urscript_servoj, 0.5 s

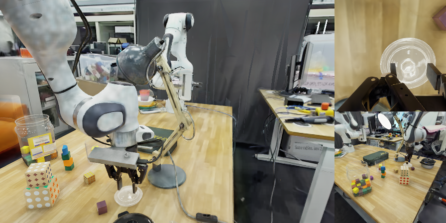R joints -10 38 0 -121 2 159 -28, 553 -103 42, 0 0 -100, -25 97 0, 49. Camera 145 -471 479, 83 46 -31, 49 -87 2
servoj([-0.1800, 0.6661, 0.0020, -2.1085, 0.0310, 2.7809, -0.4872])
rq_move(113)

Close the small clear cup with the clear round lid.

servoj([-0.1812, 0.6845, 0.0023, -2.0924, 0.0287, 2.7848, -0.4865])
rq_move(232)
